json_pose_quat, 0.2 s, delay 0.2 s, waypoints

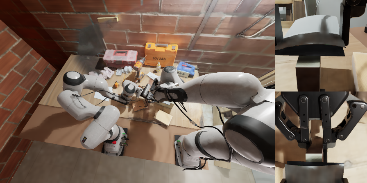R 321 -69 121, -2 1 -100, 96 -27 -2, 63. L 326 -48 51, -25 -91 -33, -96 27 0, 20. Camera -99 20 929, 49 13 -86, 14 -99 -7
{"right": {"position": [0.321, -0.069, 0.121], "rotation": [0.009, -0.798, -0.602, 0.004], "gripper": 0.063}, "left": {"position": [0.326, -0.048, 0.051], "rotation": [0.459, 0.493, -0.651, 0.350], "gripper": 0.020}}

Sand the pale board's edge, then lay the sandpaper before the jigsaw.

{"right": {"position": [0.307, -0.122, 0.122], "rotation": [0.003, -0.797, -0.604, 0.004], "gripper": 0.022}, "left": {"position": [0.324, -0.046, 0.046], "rotation": [0.459, 0.494, -0.653, 0.345], "gripper": 0.000}}
